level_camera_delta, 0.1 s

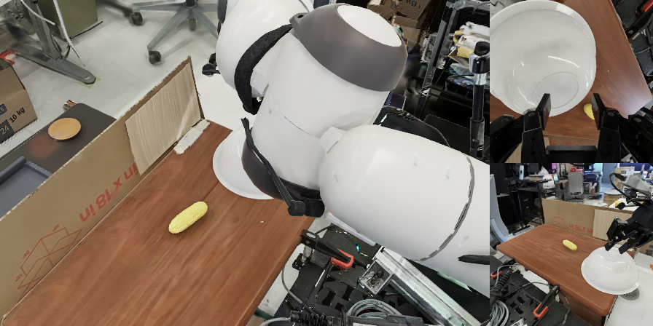R 51 682 739, -21 87 -45, 26 -40 -88, 53. Camera 790, 0 73 68, 100 0 0

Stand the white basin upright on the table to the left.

R515503517485511503492
